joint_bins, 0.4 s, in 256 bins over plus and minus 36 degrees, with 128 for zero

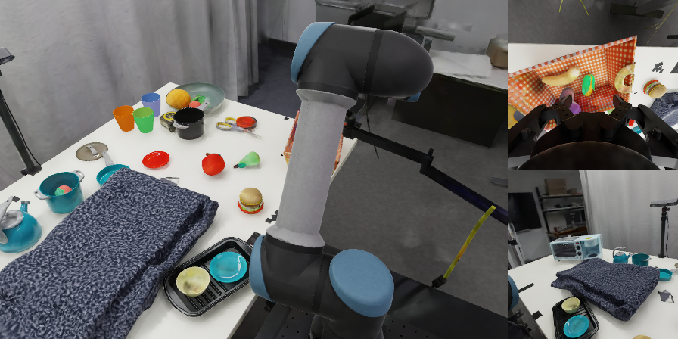R joints -260 -54 85 -112 -69 98, 326 -604 127, 33 20 -92, -3 98 20, 84. Camera -49 472 892, 38 -67 -64, -87 -50 0

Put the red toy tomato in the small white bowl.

128 128 128 128 128 128 255
